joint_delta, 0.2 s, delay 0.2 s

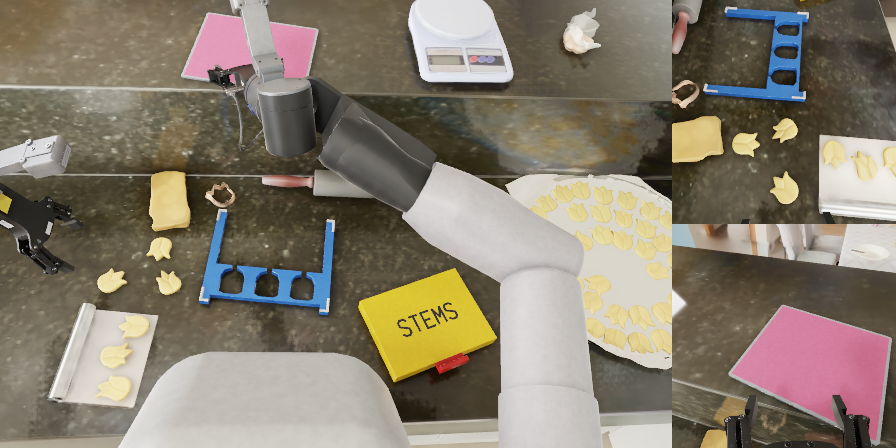R joints 91 13 -78 -73 109 31 -53, 665 58 282, 85 24 -47, 27 -96 -1, 70. L joints -115 61 126 -72 -47 -1 -79, 456 319 115, 0 -50 -87, -100 0 0, 70. Camera -7 11 846, 56 -11 -82, -6 -99 9

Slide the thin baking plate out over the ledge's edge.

R511451480630460510590500 L480494532499484492508500
